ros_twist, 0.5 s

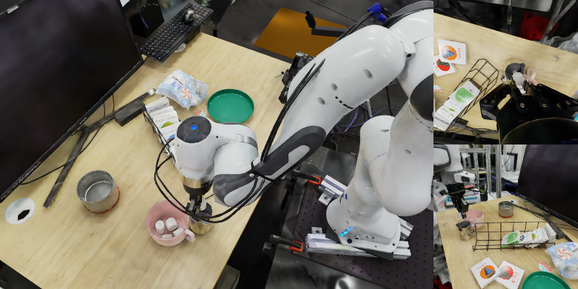R 432 179 142, 1 0 -100, -10 99 0, 24. Camera 234 560 1030, 21 -54 -82, -93 -36 1

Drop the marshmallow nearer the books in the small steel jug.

twist: {linear: {x: 0.000, y: 0.000, z: -0.091}, angular: {x: 0.00, y: 0.00, z: 0.00}}
gripper: {position: 0.023}
